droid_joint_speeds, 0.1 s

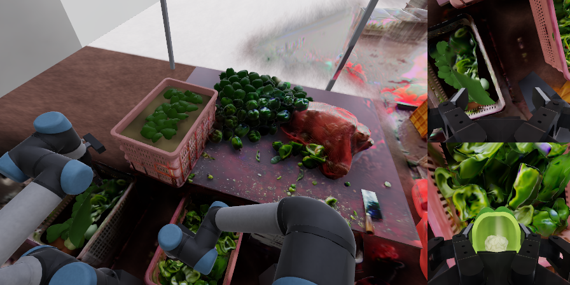R joints -119 -73 126 -143 -90 97, 108 82 10, 0 0 -100, -59 -81 0, 56. L joints -203 -117 117 -89 -89 18, 329 396 294, -1 2 -100, -66 -75 -1, 85. Camera -93 -35 984, 65 -4 -76, -4 -100 2

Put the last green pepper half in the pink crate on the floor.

[0.00, 0.32, 0.03, -0.34, 0.00, 0.00, 0.81, 0.00, 0.00, 0.00, 0.00, 0.00, 0.00, 0.00]
